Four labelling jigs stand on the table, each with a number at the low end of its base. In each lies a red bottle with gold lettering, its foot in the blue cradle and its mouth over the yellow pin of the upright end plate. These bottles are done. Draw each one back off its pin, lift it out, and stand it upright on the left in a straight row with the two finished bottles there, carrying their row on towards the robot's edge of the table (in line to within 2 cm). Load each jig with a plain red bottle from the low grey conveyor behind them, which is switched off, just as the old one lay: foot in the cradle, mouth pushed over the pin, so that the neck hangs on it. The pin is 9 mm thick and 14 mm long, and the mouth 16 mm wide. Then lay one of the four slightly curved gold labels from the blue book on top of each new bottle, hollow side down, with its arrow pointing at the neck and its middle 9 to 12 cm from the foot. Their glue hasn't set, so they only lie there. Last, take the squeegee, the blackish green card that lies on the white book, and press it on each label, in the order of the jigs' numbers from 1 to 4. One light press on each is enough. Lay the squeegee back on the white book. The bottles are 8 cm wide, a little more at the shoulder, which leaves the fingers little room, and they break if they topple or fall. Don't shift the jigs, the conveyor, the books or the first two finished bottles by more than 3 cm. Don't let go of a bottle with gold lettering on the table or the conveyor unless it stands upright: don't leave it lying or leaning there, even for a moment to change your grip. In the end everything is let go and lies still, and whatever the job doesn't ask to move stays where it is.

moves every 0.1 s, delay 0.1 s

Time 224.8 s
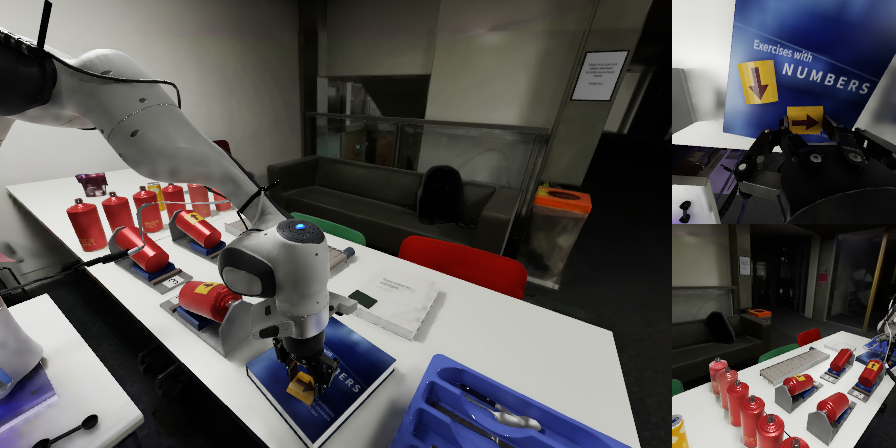C525 R487629342500600501586500449057e393496363

R501500498499501500460
hold
hold
hold
hold
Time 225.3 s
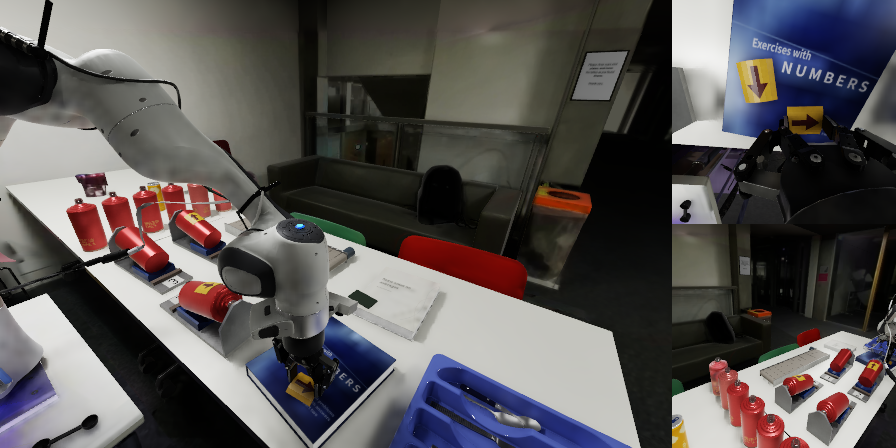C525 R487629342500600500586500449057e393496363

R500493500
R500486500
R497464503
R492445505500499501490
R482431512501495501490
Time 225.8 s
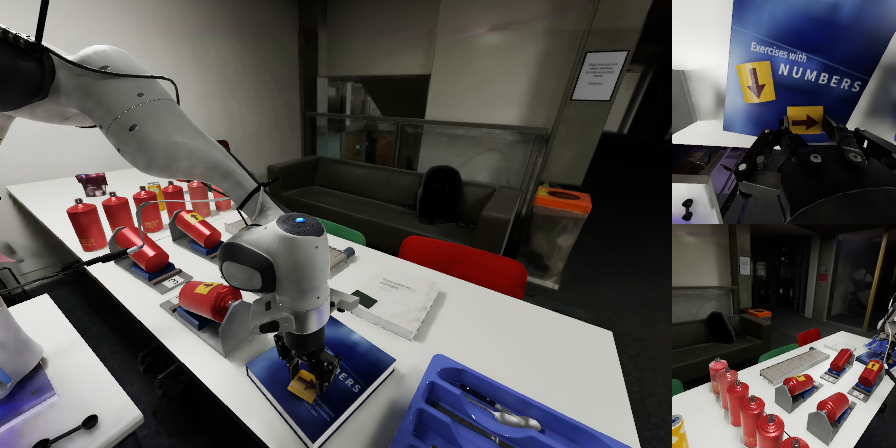C525 R488625342502600499586498448057e391493364

R473424518501491501490
R460431528501484501490
R450441534501479500490
R439457544502470499490
R432469549502464498490
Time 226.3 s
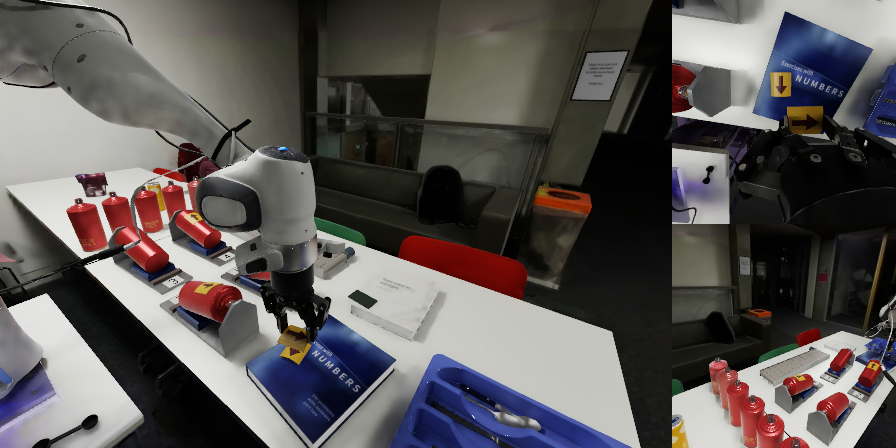C525 R481601351503600500592497462057e376479363

R426480555502456497490
R423487560502451495490
R420491564502448493490
R420492565503446493490
R420492565503446492490
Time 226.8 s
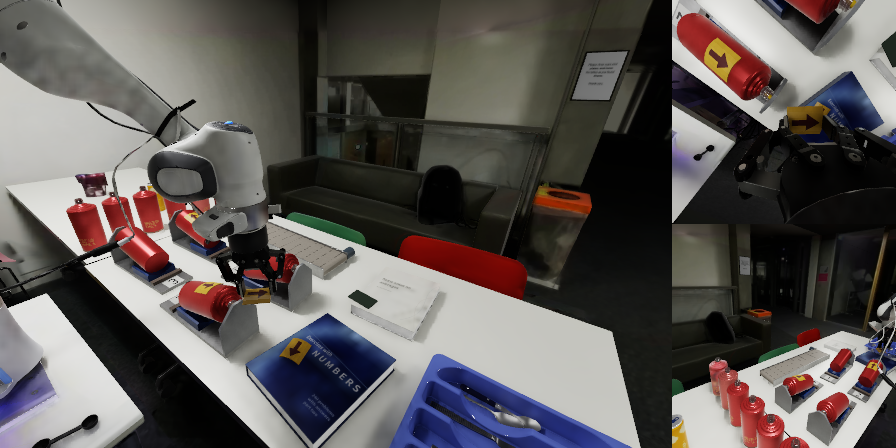C525 R456596375504600504599495515057e355468359

R422491563503446492490
R422490561503446492490
R422490559503446493490
R421490556504447494490
R421491554505447494490
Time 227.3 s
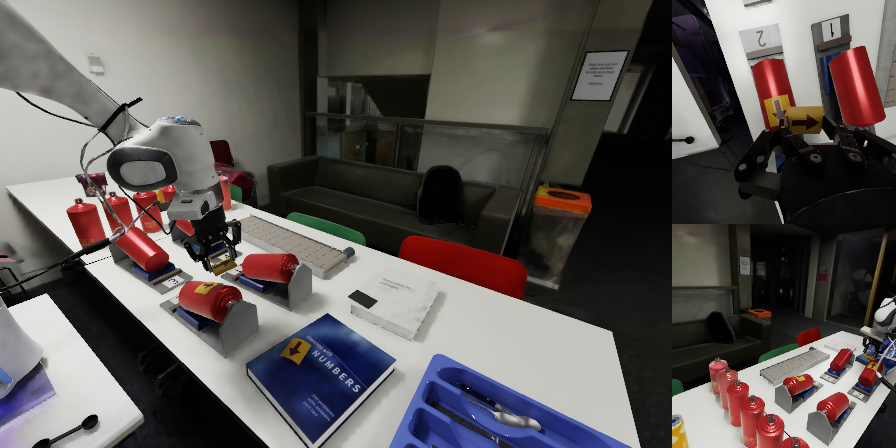C525 R427596402505599511567489573057e339463353

R419491552506448496490
R416491551507449497490
R415491550508450498490
R414492550508450499490
R414492549508450500490
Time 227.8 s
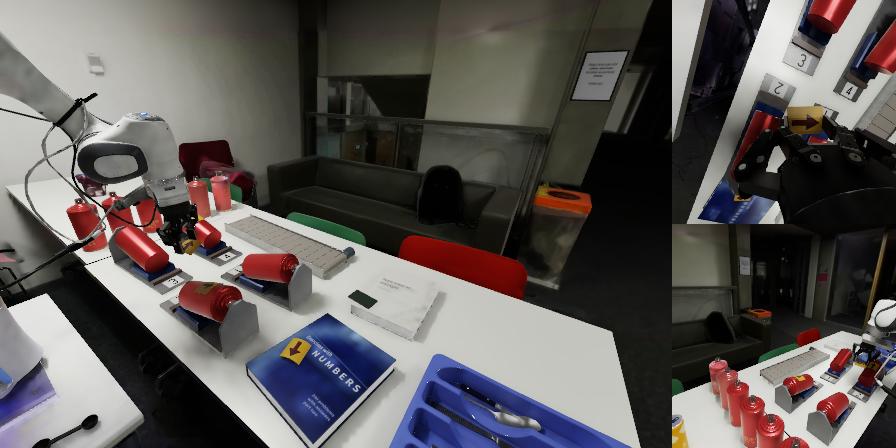C525 R398595421499599517515484597057e330462346

R414492549508450500490
R414493550507450501490
R414494550507450501490
R419497548506454501490
R426501547505457501490
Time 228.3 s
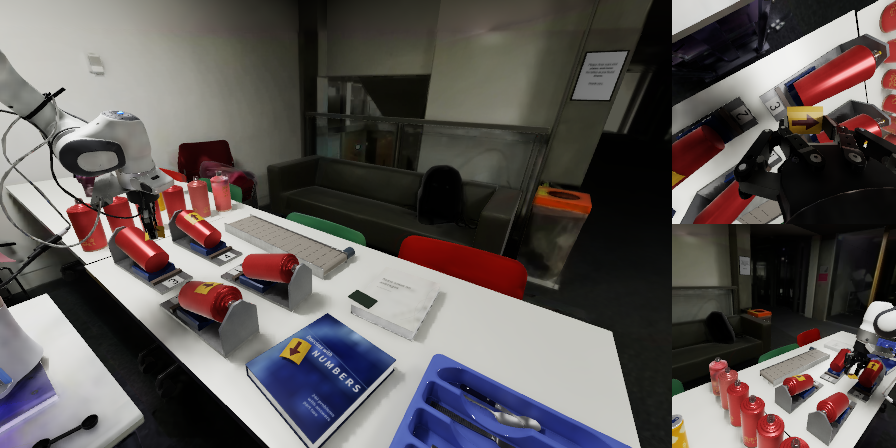C525 R361594442485597521451474583057e330463344

R439510543503464501490
R449518540502470501490
R465525534501479501490
R476529530501485500490
R489526525501491500490
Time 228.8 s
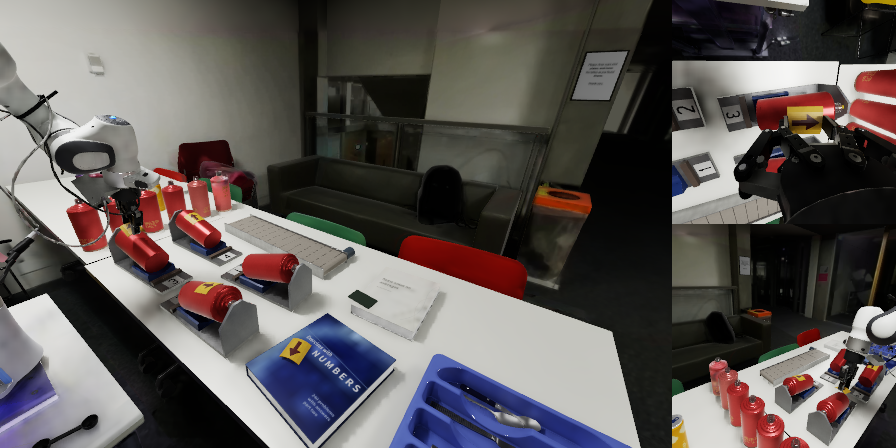C525 R338598453475596517423470557057e331463355

R495521521501494499490
R499512518502496499490
R501505516502497499490
R500501515503498500490
R500499514503498500490
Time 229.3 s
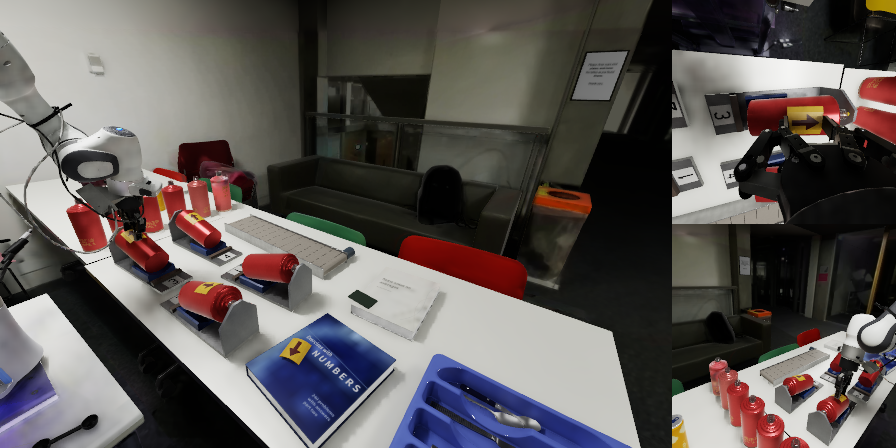C525 R336605456475596514421471553057e331464365

R500498513503499499490
R501499512
R500500510
R501501507
R501501504
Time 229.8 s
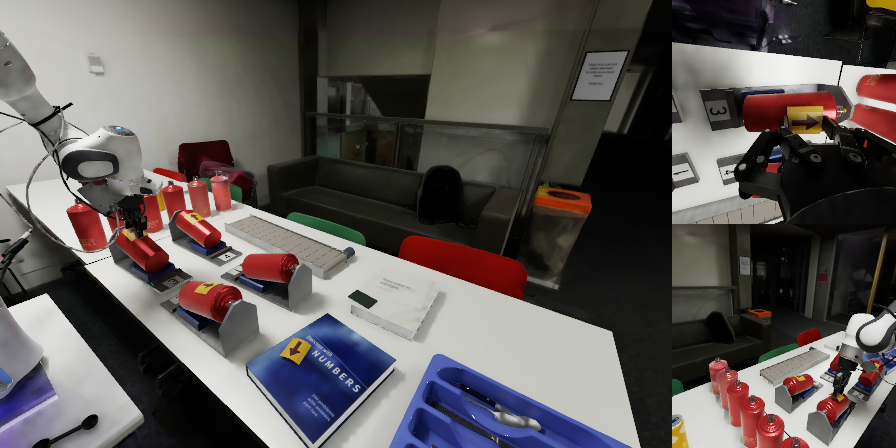C525 R336604458475595516420470552057e331464365

R502501502
hold
hold
R501499499
R501499499
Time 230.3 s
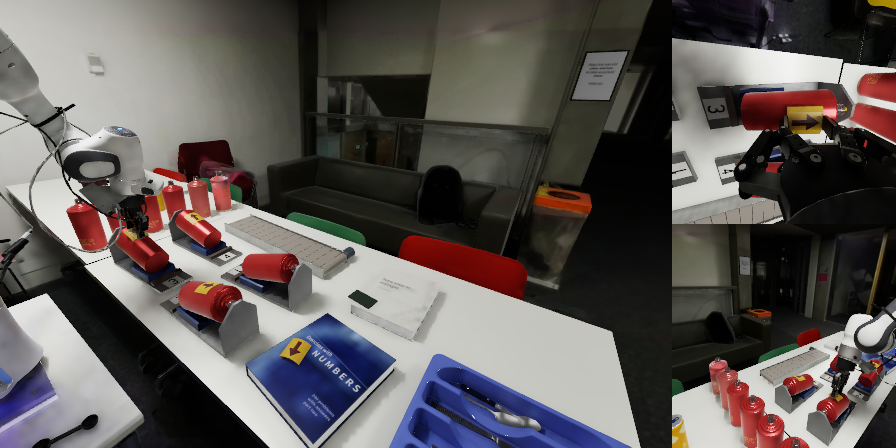C525 R336605459475596516420470552057e331464367

hold
hold
hold
R499499499
R499499499
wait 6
R499501498
R499504498
R498507498
R498509499
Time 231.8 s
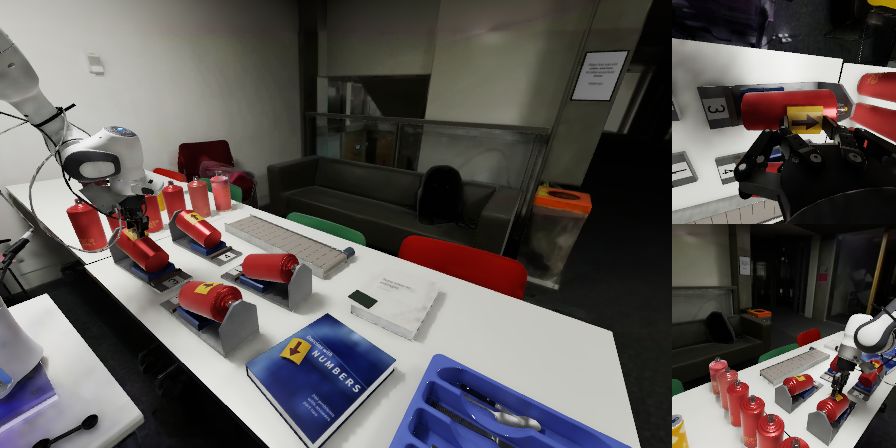C525 R336605459475595517420470552057e331464367

R499509499
R499511500
R499512500
R499511500
R499510500
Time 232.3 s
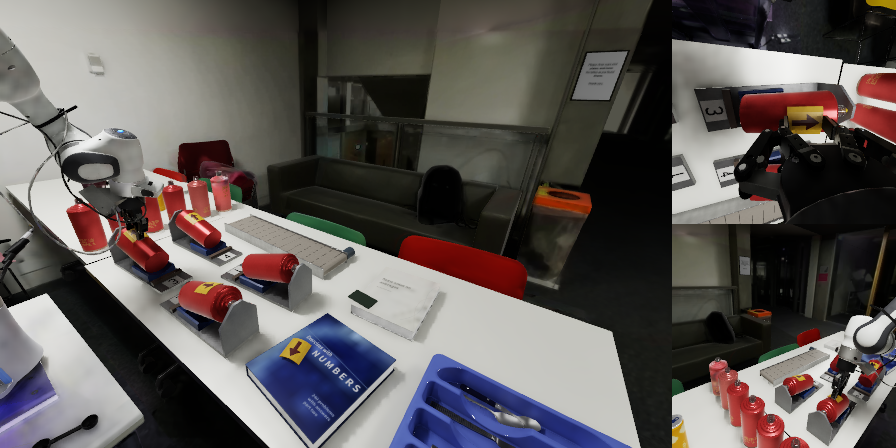C525 R336606459475595517420469552057e331464368

R500508501
R500506501
R500506501
R500506501
R499505501
R499504501
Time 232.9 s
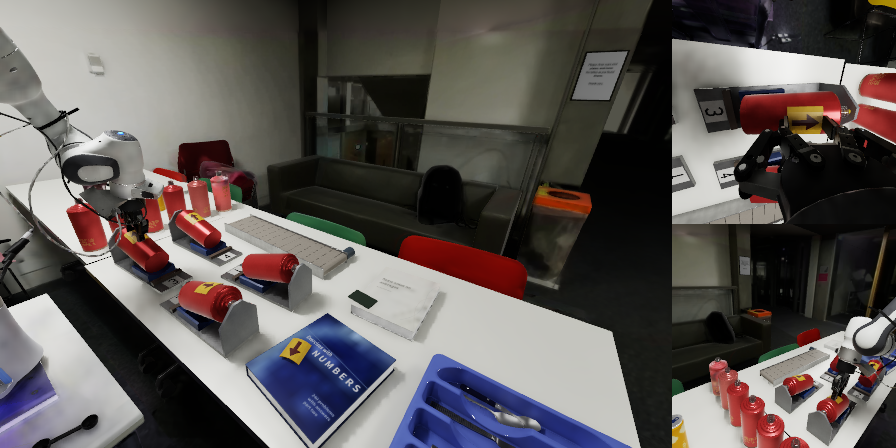C525 R336608459475595517420470552057e331465369

R499502501
hold
hold
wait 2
R499502501499499501514
R499503501499499501505
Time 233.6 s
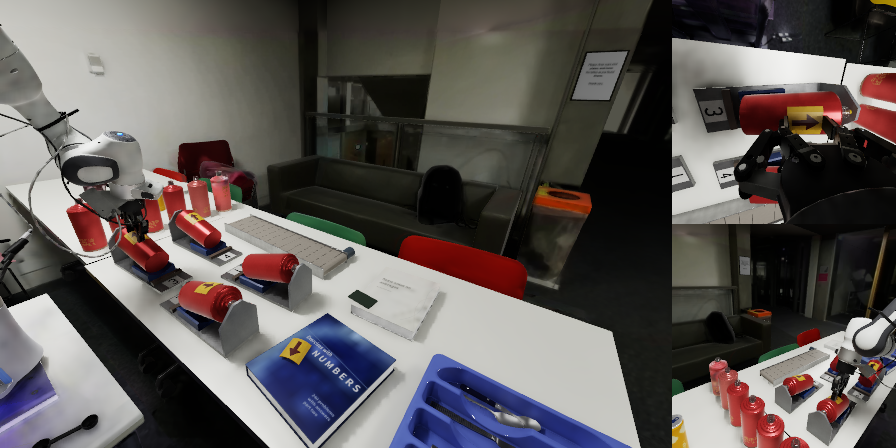C525 R336608459476595517420470552057e331465370

R499503501499500501505
R499502501
R500502499
R501503498
R501502498
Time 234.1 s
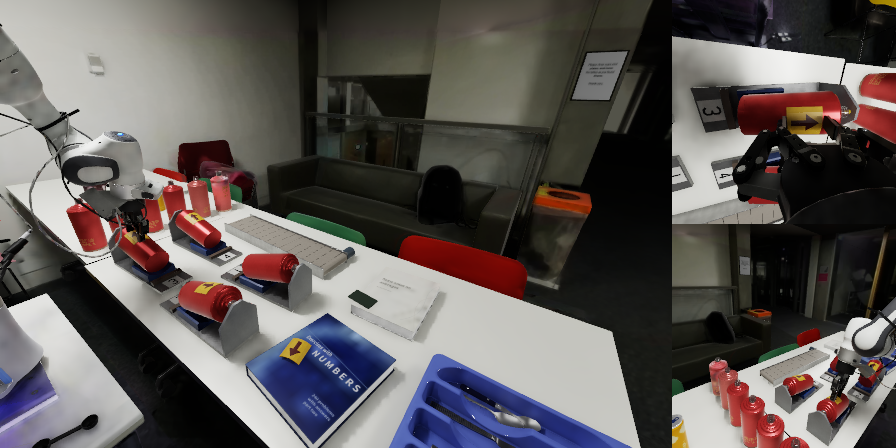C525 R335608460475595517420470551061e331465370

R501502498
R501502498
R501502498
R501503498499500500506
R501503498499500500506
R501503499499500500505
R500502500
R500501499
R500501499
R500501499
R500501499
R500501499
R500501499
R501500499499500500513
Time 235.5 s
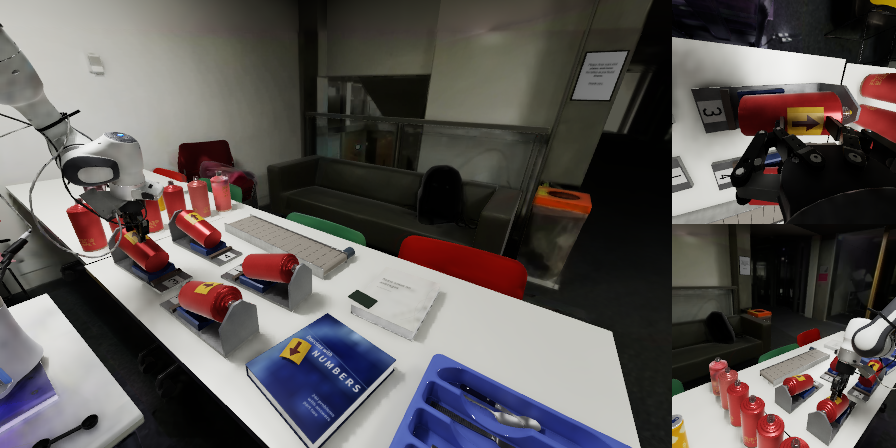C525 R335609459475595517420470552068e331465371

R501499499499500500513
R501497499499500500511
R502493500
R506483499
R509475497
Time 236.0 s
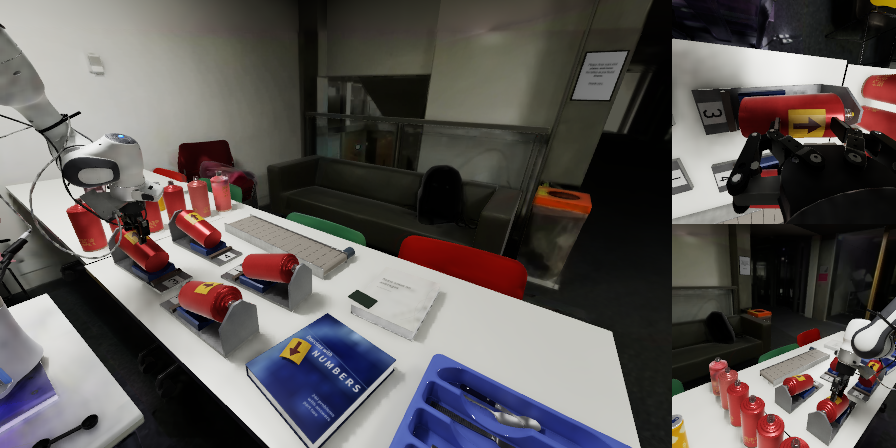C525 R335610459475596516420471552081e330465371

R521462490500503500500
R531451483500506501500
R548449472499511500500
R560451461498514500500
R574463450497519498500
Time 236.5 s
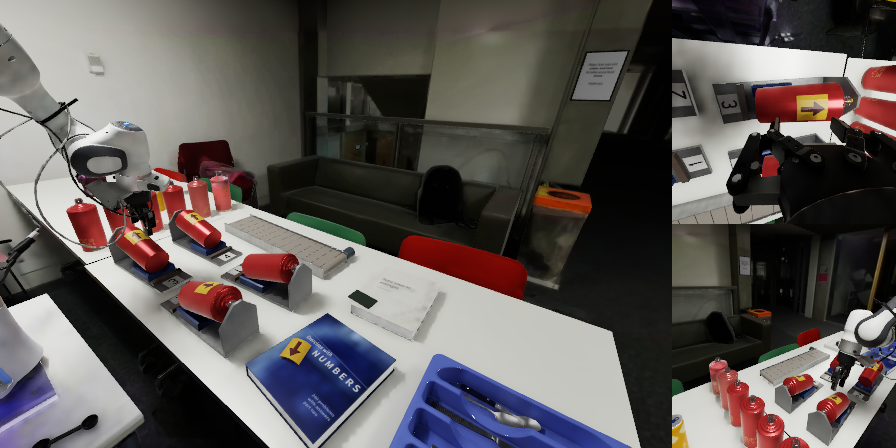C525 R345600457477596516422472556081e332463362

R582473443497522498500
R587483440496524497500
R589488439496525497500
R589491440495526496500
R589492442495526496500
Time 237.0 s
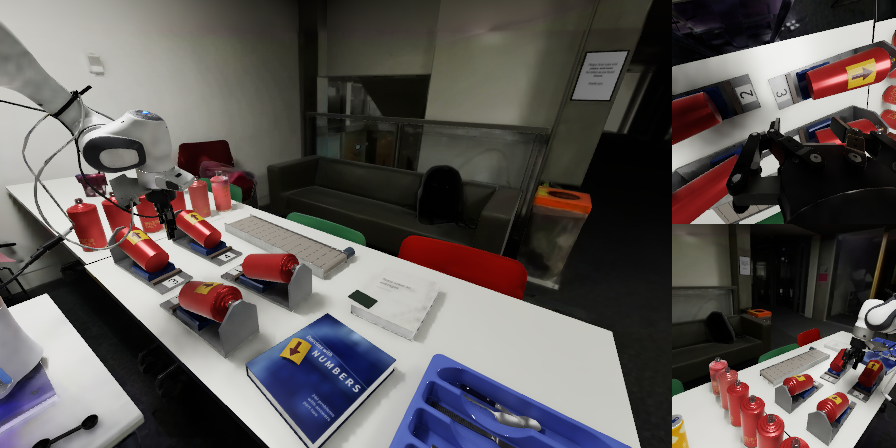C525 R378594439485597518440476577081e333463349

R588492443495526497500
R590491445494526497500
R591493444493527498500
R592495443492527499500
R592496441492527500500
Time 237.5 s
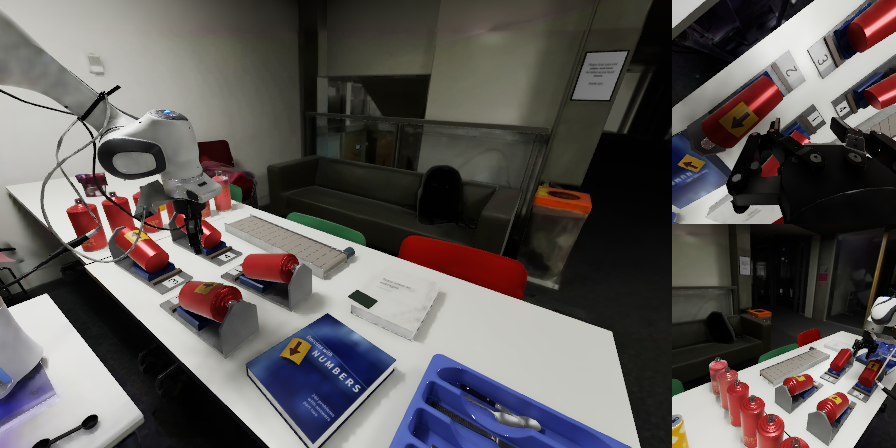C525 R411593417495598518468481593081e337463349

R592497439491527500500
R591497437490527501500
R591497437490527501500
R591498437490528502500
R591498437491528502500
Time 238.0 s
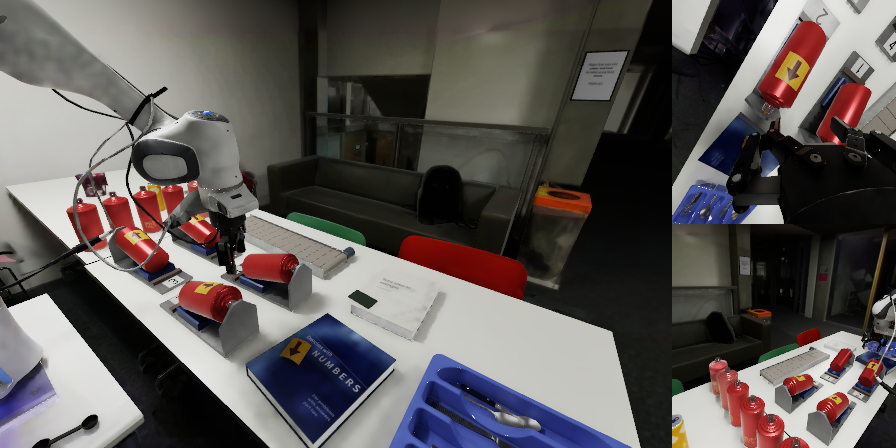C525 R444593393500599511501489599081e348465358

R586502441492527503500
R582506444493526503500
R569515453494523503500
R559524461495520503500
R541536472497515502500
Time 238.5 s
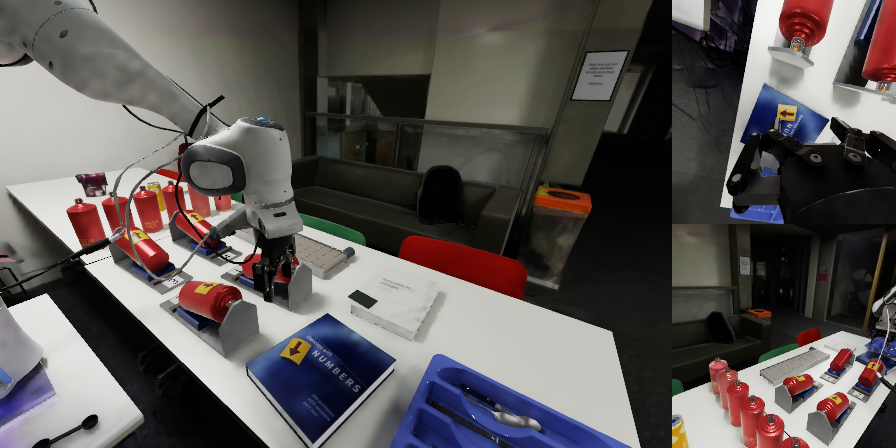C525 R472596371502600503532497595081e366474368

R528545480498511502500
R515552488499507502500
R509557493500504501500
R505553496
R503547496
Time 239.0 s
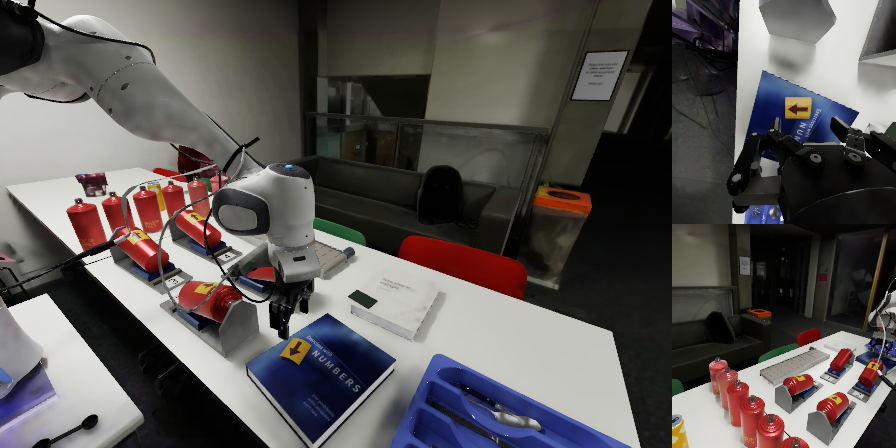C525 R479613365499600499541501591081e379485375

R503533496
R503522497
R504511498502501498500
R504504498503501498500
R504498498503501499500
